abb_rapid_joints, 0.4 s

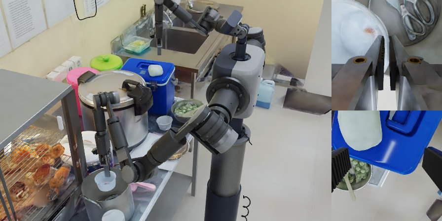R joints -13 56 56 -74 48 130 -10, 567 -468 428, 7 -14 -99, 43 -89 15, 72. L joints -127 -82 121 -105 -30 143 -57, 441 410 254, -16 18 -97, 24 -95 -21, 5. Camera -258 1454 1426, 31 -76 -56, -93 -38 0
T_ROB_R: MoveAbsJ [-13.4,55.7,55.9,-74.2,48.2,129.6,-10.1], vmax, fine, tool0;
T_ROB_R: g_MoveTo 72.4;
T_ROB_L: MoveAbsJ [-126.7,-81.7,121.0,-104.6,-30.3,143.3,-56.9], vmax, fine, tool0;
T_ROB_L: g_MoveTo 4.5;

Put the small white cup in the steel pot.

T_ROB_R: g_MoveTo 74.5;
T_ROB_L: MoveAbsJ [-121.2,-79.8,123.3,-104.5,-27.3,136.6,-56.2], vmax, fine, tool0;
T_ROB_L: g_MoveTo 2.2;
